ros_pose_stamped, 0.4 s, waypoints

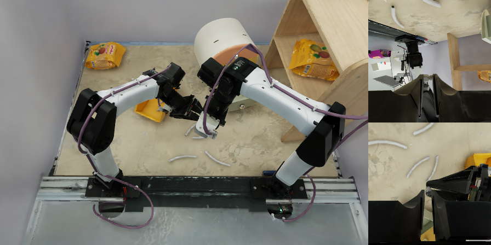R 200 -37 191, -21 35 -92, 40 88 24, 12. L 223 -24 154, -23 -67 -70, 90 -42 11, 18. Camera -168 31 879, 46 1 -89, 1 -100 -1
right_pose: {position: {x: 0.2002, y: -0.0374, z: 0.1910}, orientation: {x: -0.188, y: -0.960, z: -0.153, w: 0.138}}
right_gripper: {position: 0.0121}
left_pose: {position: {x: 0.2228, y: -0.0245, z: 0.1537}, orientation: {x: 0.788, y: 0.480, z: -0.296, w: 0.248}}
left_gripper: {position: 0.0184}

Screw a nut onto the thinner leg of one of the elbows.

right_pose: {position: {x: 0.2017, y: -0.0360, z: 0.1925}, orientation: {x: -0.442, y: -0.856, z: -0.232, w: 0.137}}
right_gripper: {position: 0.0000}
left_pose: {position: {x: 0.2209, y: -0.0262, z: 0.1591}, orientation: {x: 0.786, y: 0.473, z: -0.304, w: 0.255}}
left_gripper: {position: 0.0000}
